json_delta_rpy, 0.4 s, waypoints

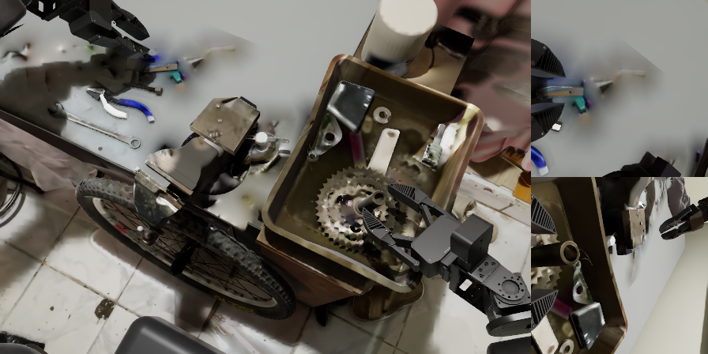R 491 -189 858, 34 85 -40, 93 -37 1, 57. L 582 348 833, 31 -40 -86, -83 -55 -5, 28. Camera 233 -100 1569, 28 13 -95, 46 -89 1

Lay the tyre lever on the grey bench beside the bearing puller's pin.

{"right": {"position": {"x": -9.3, "y": -24.3, "z": 35.2}, "rotation": {"roll": -0.2, "pitch": 0.3, "yaw": -0.7}, "grip": 0.61}, "left": {"position": {"x": -0.2, "y": -0.7, "z": -0.6}, "rotation": {"roll": 0.0, "pitch": 0.0, "yaw": 0.3}, "grip": 0.31}}
